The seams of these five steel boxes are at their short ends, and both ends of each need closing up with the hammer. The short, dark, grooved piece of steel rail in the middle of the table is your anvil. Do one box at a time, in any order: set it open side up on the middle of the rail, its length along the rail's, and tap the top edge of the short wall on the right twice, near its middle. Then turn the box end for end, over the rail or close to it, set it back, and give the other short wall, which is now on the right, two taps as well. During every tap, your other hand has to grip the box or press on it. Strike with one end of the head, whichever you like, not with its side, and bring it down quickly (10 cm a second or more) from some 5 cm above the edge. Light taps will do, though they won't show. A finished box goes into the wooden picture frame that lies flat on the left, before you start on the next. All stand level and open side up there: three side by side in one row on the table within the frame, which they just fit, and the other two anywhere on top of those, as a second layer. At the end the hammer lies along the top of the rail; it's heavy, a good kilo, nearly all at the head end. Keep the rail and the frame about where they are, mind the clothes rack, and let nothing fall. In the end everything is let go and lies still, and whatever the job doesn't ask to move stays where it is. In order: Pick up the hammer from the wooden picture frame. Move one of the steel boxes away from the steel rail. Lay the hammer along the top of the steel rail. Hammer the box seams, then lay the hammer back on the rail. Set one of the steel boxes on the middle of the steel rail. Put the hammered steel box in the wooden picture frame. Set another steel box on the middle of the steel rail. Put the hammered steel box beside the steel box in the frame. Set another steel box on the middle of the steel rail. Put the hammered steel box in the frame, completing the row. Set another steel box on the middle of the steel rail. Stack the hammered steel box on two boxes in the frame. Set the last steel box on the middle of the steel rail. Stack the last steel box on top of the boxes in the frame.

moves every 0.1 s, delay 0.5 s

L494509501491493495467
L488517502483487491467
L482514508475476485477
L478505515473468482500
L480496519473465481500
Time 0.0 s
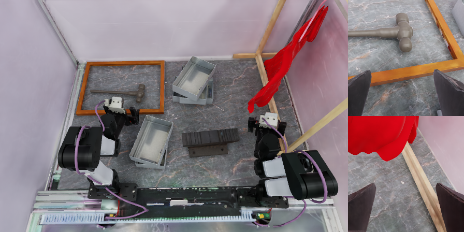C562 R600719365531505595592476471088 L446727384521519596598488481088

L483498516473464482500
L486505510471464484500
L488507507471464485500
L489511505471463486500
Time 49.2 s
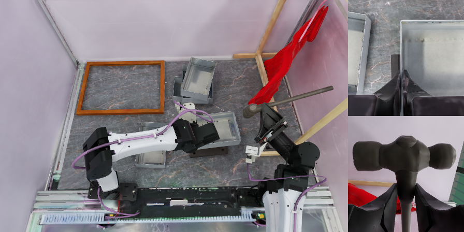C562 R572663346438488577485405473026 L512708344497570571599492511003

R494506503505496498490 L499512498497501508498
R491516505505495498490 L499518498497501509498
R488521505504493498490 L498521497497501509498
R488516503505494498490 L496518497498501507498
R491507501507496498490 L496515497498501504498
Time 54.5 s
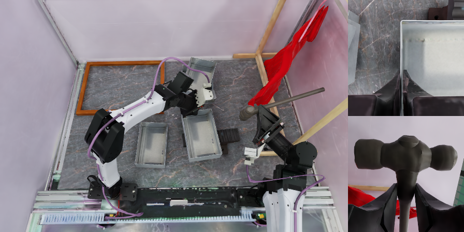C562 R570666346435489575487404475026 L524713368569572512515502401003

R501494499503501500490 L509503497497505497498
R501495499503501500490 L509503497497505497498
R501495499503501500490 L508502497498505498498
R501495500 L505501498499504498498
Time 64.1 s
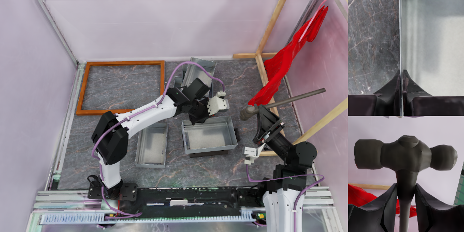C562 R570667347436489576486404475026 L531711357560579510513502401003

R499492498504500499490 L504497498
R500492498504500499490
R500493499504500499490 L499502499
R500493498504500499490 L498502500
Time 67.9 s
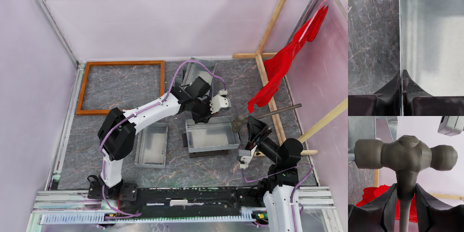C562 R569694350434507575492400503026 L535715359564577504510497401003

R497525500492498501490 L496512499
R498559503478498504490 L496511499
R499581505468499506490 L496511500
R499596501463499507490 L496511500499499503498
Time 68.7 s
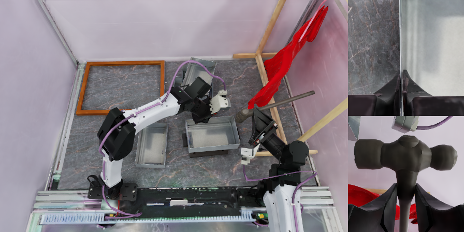C562 R569683350433497575489401487026 L535715359564577504510497401003

R502425493526501495490 L499482497498497501498
R503417488527502494490 L486462512498489495498
R503418485527502494490 L473443527499481488498
R502438485522501495490 L451441542499473485498
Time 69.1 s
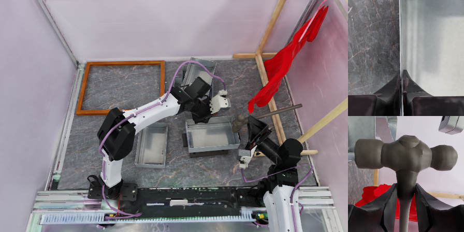C562 R569694350434507575492400502026 L535715359564577504510497401003

R500461488515500496490 L434438551500468483498
R499482493507499498490 L425446552501465483498
R499493496503499499490 L426457551500465484498
R500496498 L428472551499465487498
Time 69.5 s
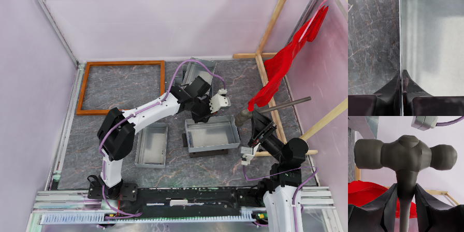C562 R571673349437494577488402482026 L530712364564577509520494402003

R501496499 L428481553498464489498
R502496500 L427488554499463491498
R502496499 L426492556500463492498
R501495499 L427501556502463496498
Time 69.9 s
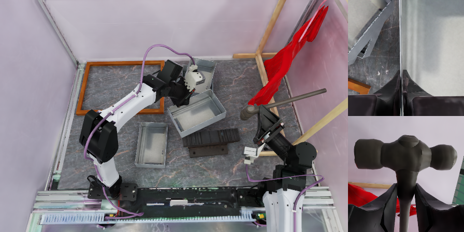C562 R571666347436489576486405474026 L508702380564570531551491415003

R500495499 L427510558502463499498
R499496499 L431521558502464504498
R499496499 L433524559503465507498
R499496499 L437523559506467509498
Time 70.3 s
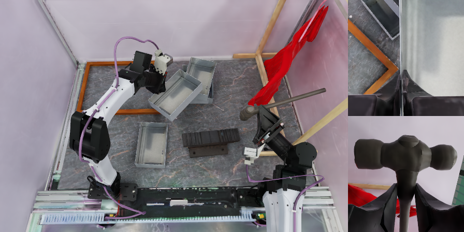C562 R571667346436489576485405474026 L482702397551569551579485441003

R500496499 L439518561509469510498
R500496499 L452513555511477508498
R499496499 L464510548512483506498
R499496499 L480506535511490503498
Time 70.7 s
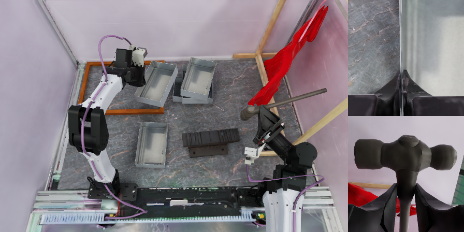C562 R571666346436489576485405474026 L459715411527575561596487474003

R500496499 L492503525509495501498
R500496499 L498497517507497500498
R500496499 L500496510505498500498
R500496499503500499490 L499494507504498500498
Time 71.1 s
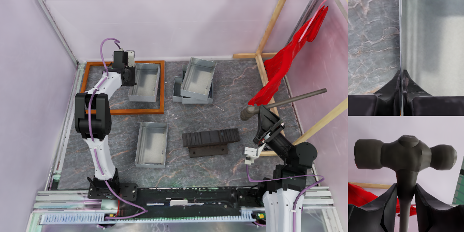C562 R571666346436489576486404474026 L443731422504578563600497497003

R500496499 L500492507504498500498
R500496499 L500491508505498500498
R500496499 L500490508505498500498
R500496499 L500490508505499500498
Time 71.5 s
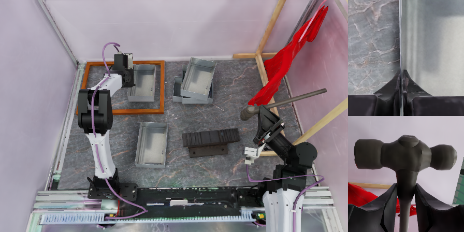C562 R571666346436489576486404474026 L441736425501577564600499500003

R500496499 L500489508505499499498
R499496499 L500489508505499499498
R500496499 L501490506504499499498
R500496499 L500492504
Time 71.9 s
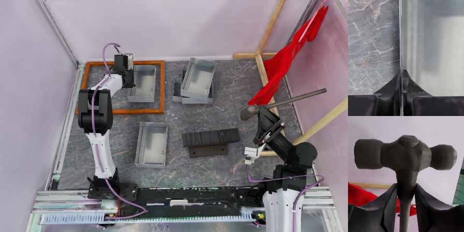C562 R571666346436489576486404474026 L441737425501577563600499500003

R499496499 L500493503
R499495499 L500494502
R500495499 L500494501
R500496499 L500494501
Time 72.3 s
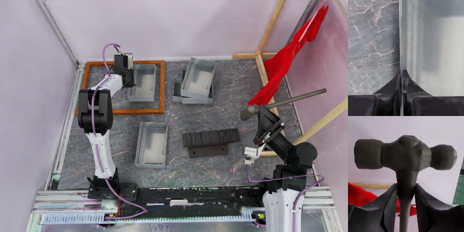C562 R571666346436489576486404474026 L441736426501576565600499501003

R500495499503500500490 L500495501
R500495499503500500490 L500495501
R500496499 L500495501
R500495499503500500490 L500495501
R500495499503500499490 L500495501
R500496499 L500495501
R500495499503500499490 L500495501
R499495498503500499490 L500495501
R500495499503500499490 L500495501
R500495499503500499490 L500495501
R500496499503500499490 L500496501
R499495498503500499490 L500496501
R499495498504500499490 L500496501
R500495499503500499490 L500497501
R500496500
R500496499503500499490
R500495498503500499490
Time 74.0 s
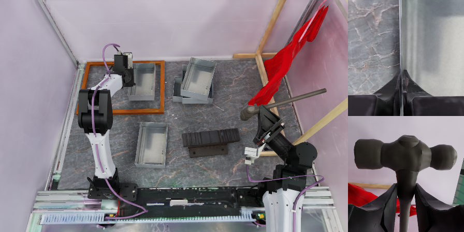C562 R571667346436489576486404474026 L441735427501575566600498501003

R499495498503500499490
R500495499503500499490
R500496499 L500502499
R500495499503500499490 L500502499
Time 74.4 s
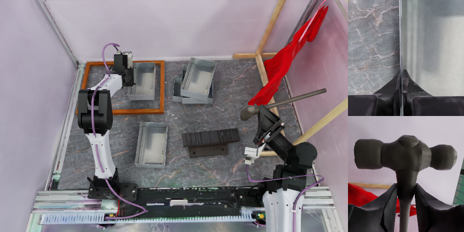C562 R571667346436489576486404474026 L441735427501575567600498501003

R500495499503500499490 L500502499
R500495499503500499490 L506507498497500501498
R500495499503500499490 L512512498496499501498
R499495499503500499490 L517518498494499501498
R499495499503500499490 L520525497493499500498
R499495499503500499490 L519532495492500500498
R499494498503500499490 L514541494492500500498
R499495499503500499490 L507545492492500500498
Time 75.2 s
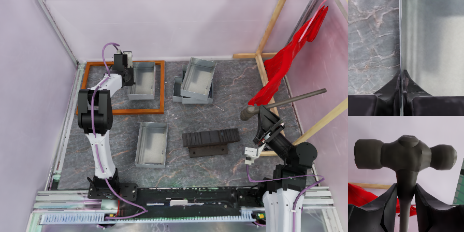C562 R571667346436489576486404474026 L441733427499574567600499502003

R499495499503500499490 L503545492492500501498
R500495499503500500490 L503539493493500501498
R500495499503501500490 L503536493494500500498
R500494499503501500490 L503534494494500500498
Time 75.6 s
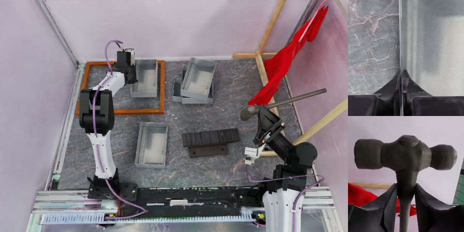C562 R571667346436489576486404474026 L446733428500574567600498502003

R500494499503501500490 L503534494494500500498
R501494500503501500490 L504534494494500500498
R502494500503502500490 L504534494494500500498
R502494500503502500490 L503531493495500501498
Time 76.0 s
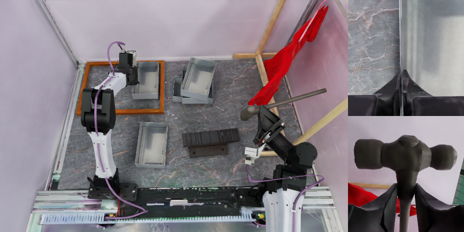C562 R571667346436489576486404475026 L446735428500575566600499502003

R502494499503501499490 L501522493496500501498
R501495499503500499490 L501510495
R500495499 L501505497
R499494498503499499490 L501505497
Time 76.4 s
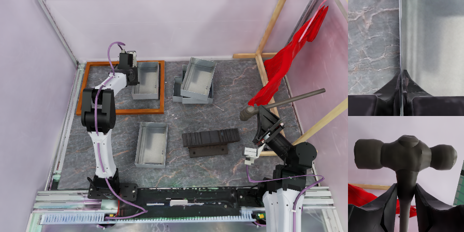C562 R571667346436489576486404475026 L446738428499576565600498503003

R499494497503499499490 L501505497499500500540
R499494497504499499490 L501505497499500500540
R498494497503499499490 L501505496498500501540
R498495498503499499490 L500508491496501501515
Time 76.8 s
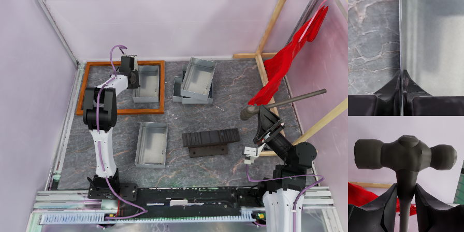C562 R571667347437489577486404475026 L446742427499578563600499503003

R497494497503499499490 L500509490495501501511
R497494498503498499490 L499508491495501501505
R497494498503499499490 L498505493496501501500
R498494498503499499490 L498504494497501501500
R498493497504500499490 L499503496
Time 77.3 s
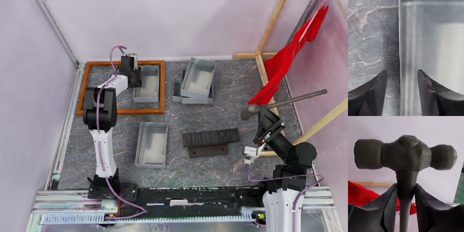C562 R572667347437489577486404475026 L447741429499576565600498504052

R499493498503500499490 L498497492495500501500
R499494499503500499490 L497491487492499502500
R500494499503500499490 L504465487493498502500
R500494499503500499490 L513436494497497501500
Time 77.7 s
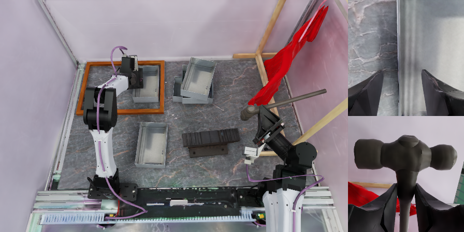C562 R571667347436489576486404475026 L447743427499577563600498503054

R500493499503500499490 L536422497502501500500
R500493498503500499490 L556417495505504499500
R500493498504500499490 L569422489506506499500
R499493498504500499490 L574430486506507499500
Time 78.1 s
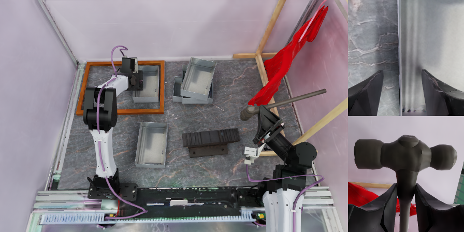C562 R571667347436489576486404475026 L446744423498583556600499504054

R499493498503500499490 L572437485506507498500
R499493498503500499490 L568440485507506498500
R500493498503500499490 L568441489509506497500
R500494499503500499490 L572444492510507497500
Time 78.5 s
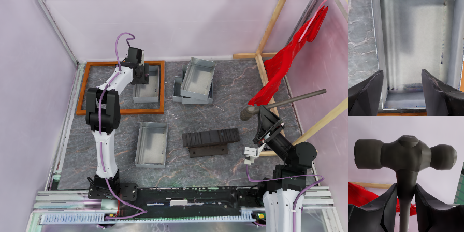C562 R571667347436489576486404475026 L462726423502582557600500497054

R500494499503500499490 L571457501512508496500
R499493498503500499490 L568475509511508495500
R499493498504500499490 L544502512506504497500
R499493498503500499490 L525516514502501499500
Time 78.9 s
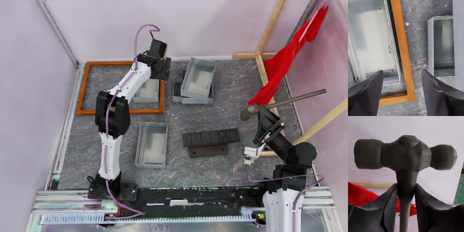C562 R571667347436489576486404475026 L487710418511579561599498484054

R500494499503500499490 L506516513500498500500
R500494499503500500490 L501506513501497499500
R500493498503500500490 L499495511503497498500
R499493498503500500490 L498490510504497498500
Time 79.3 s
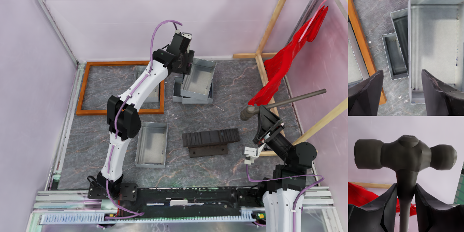C562 R571667347436489576486404475026 L512699417524571567596496471054

R500493498503500500490 L497489509504497498500
R500494499 L498490509504497498500
R500494499 L497490509504497498500
R499494499 L497489509504497498500
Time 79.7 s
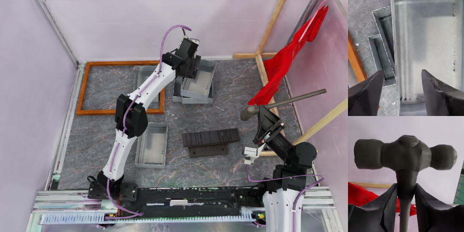C562 R571667347436489576486404475026 L514707418522574564595497470054

R500493498503500500490 L498490509504497498500
R500494498503500500490 L498490508503497498500
R500494499503500499490 L498493507502498498500
R500494499503500499490 L498498505
R500494499503500499490 L498504502
R499493498504500499490 L500506500
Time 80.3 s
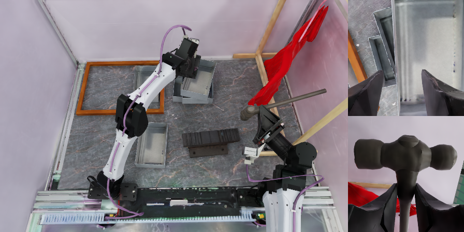C562 R571667347436489576486404475026 L514706419522573565596497471054

R499493498504500499490 L501506499
R499493498504500499490 L502505499
R500493499504500499490 L502503498
R500494499503500499490 L501501498
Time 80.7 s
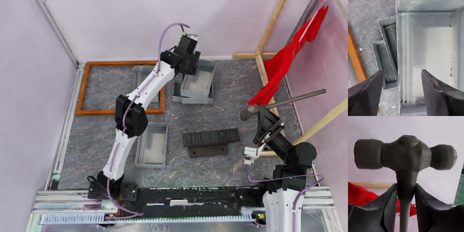C562 R571667347436489576486404475026 L513702421522571567596496473054

R500494499503500499490 L501501498
R499492498504500499490 L501501498
R499493498504500499490 L501501498
R500493498504500499490 L501501498
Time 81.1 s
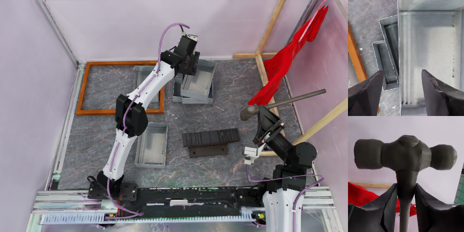C562 R571667347436489576486404475026 L513704421522571567596496473054

R500493498504500499490 L501501498
R500493498504500499490
R499493498504500499490
R499493498504500499490 L501499499
R499493498504500499490 L501498499
R500494499503500499490 L501498499
R500494499503500499490 L500510499498500501500
R500493499504500499490 L500522499496500503500
R499493498504500499490 L499532499495500504500
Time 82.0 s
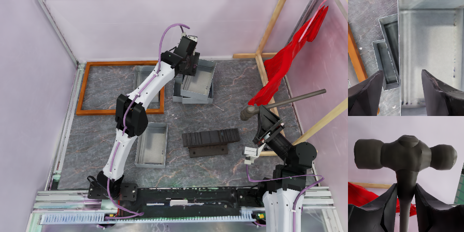C562 R571667347436489576486404475026 L513705421521572566596497473054

R499493498504500499490 L499538500493499504500
R500493498504500499490 L499536500494499504500
R500493499504500499490 L500528501495499503500
R500493498504500499490 L499516500497499502500
R499493498504500499490 L499507500
R499493497504500499490 L499503500
R499493498504500499490 L499503500
